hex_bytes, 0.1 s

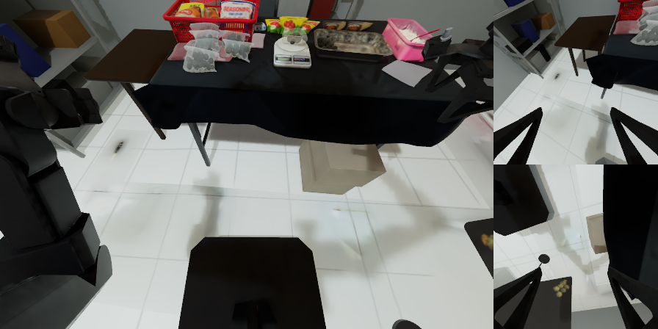R 411 220 285, 0 100 1, 30 -1 95, 99. L -395 233 282, -38 54 75, 93 18 33, 99. Base. Camera 380, 0 86 51, 100 0 0

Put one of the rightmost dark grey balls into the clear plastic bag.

800800800800800800035800800800800800800029841800805
